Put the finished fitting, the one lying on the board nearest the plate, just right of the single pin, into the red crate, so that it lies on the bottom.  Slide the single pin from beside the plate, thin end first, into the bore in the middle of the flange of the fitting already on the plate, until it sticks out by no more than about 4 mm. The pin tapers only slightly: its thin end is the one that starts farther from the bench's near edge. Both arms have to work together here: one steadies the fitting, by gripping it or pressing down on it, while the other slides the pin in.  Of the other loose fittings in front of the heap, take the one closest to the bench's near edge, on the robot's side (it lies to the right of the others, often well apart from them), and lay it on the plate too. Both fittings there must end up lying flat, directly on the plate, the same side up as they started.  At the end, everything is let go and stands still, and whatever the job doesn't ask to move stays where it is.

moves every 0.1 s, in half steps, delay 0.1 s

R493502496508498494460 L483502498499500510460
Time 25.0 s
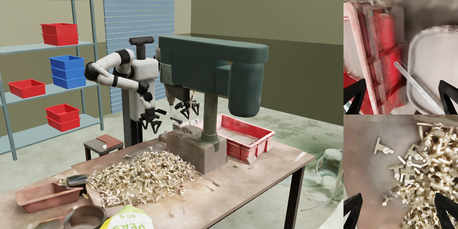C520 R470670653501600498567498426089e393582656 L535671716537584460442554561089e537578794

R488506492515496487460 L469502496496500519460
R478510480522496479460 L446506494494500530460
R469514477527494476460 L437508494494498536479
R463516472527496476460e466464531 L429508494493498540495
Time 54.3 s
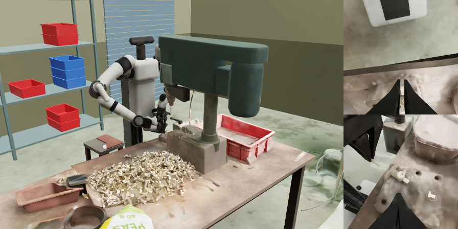C520 R488684695536550579591500458000e398607654 L484691719504600495586499552005e542590766

R508504518
R508506515
R506506514
R506506514
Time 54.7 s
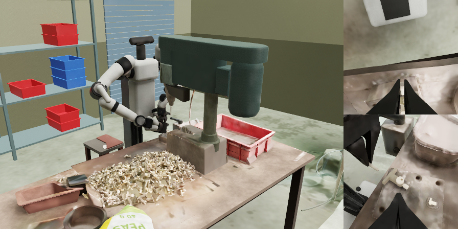C520 R490685698536550579591500459000e399609654 L483691719504600495586500552005e542590766

R506506514
R503504511
R500504508
R499502504
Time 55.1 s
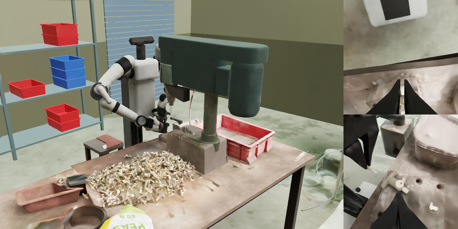C520 R491686699536550579591500459000e400610654 L483691719504600495586500551005e542590766

R499502504
R500502503
R500502503
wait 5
R508502512 L506504500497508497496
R512504525 L513510501493516496496
R517504535 L514512502493512496496
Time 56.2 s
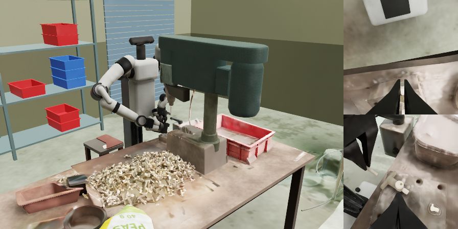C520 R491686701536550579591500458000e400611654 L484691719504600492588500548005e542590766

R517504532 L516514506493502496496
R514510521 L510508501493498496496
R508516512 L508506500493498496496
R502516504 L506504497494498497496
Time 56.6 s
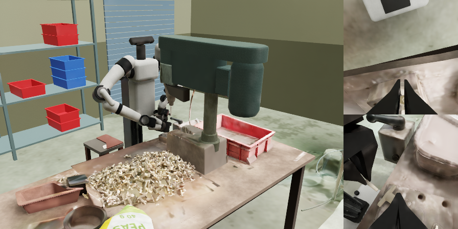C520 R494687707536550579591500459000e402614654 L485693718507599487590500544005e542589767

R498516496 L506504500496498499496e502514515
R498512493 L504504498494496497496e502516518
R498510493 L503506503494496497496
R495508493 L500506506497498497496
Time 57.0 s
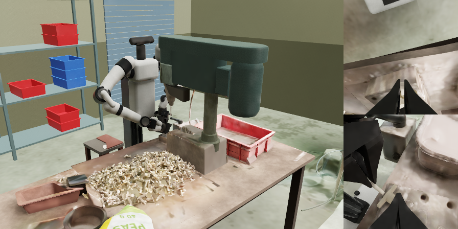C520 R494690707536550579591501459000e403616655 L487693717509598481590500543005e542590768

R494510492 L504504501496498496496
R495510487 L506504500
R499510483 L503504503e501512514
R499510483 L503504503e501512517
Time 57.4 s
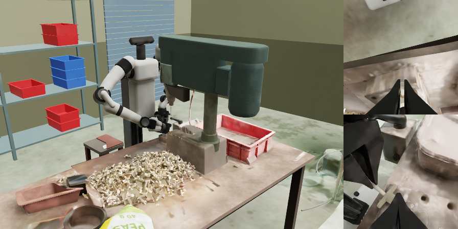C520 R494690707536549580591500459000e403616655 L487693716511597478590500543005e542591769

R501510479 L502504504
R499510480 L502504504
R499510480 L503502503
R496508483 L503502503
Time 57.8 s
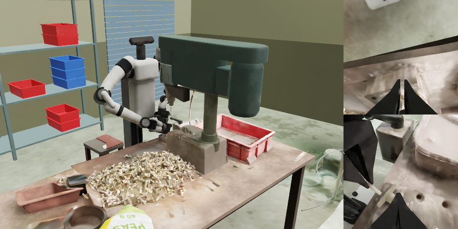C520 R495690706537548579591499459000e403616655 L487693716511597478590500544005e542593770

R495508487 L503502503
R495508487 L503502503
R494508486 L503502503
R495508487 L502502504
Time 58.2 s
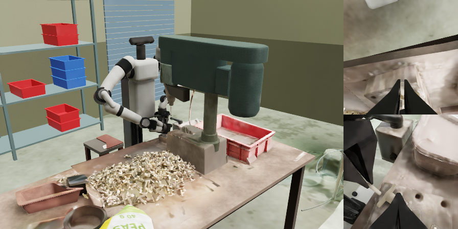C520 R496690706537548580591499459000e404617655 L487693716511597478590500544005e542593770

R494508489
R494508489
R495508490
R495508490
R495508490 L499500504
R494508492 L498500509
R494508492 L497500506
R494508492 L497500500
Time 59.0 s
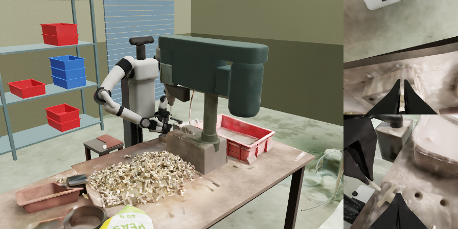C520 R496690705536548580591499459000e404617655 L488694717511597479590499544005e542593771

R494508492 L501498493
R494508492 L502498491
R494508492 L504498490e502506507
R494508492 L502498489e500508506
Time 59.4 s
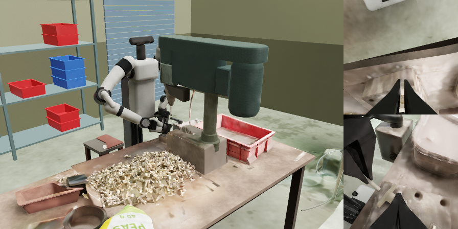C520 R496690705536548580591499459000e404617655 L488694717511597479590499544005e542593771

R494508492 L501500496
R494508492
R494508492
R494508492
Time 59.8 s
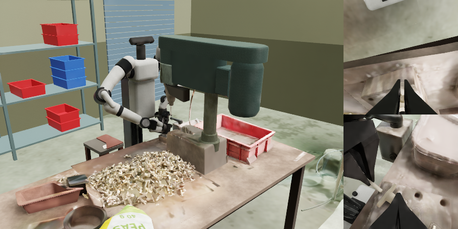C520 R496690705536548580591499459000e404617655 L488694716511597479590499544005e542594772

R494508492
R494508492
R494508492
R494508492
R494508492 L501498496499498501496
R494508492 L501498493500496500496
R494508492 L501500493
R494508492 L501500493
R494508492 L503502494
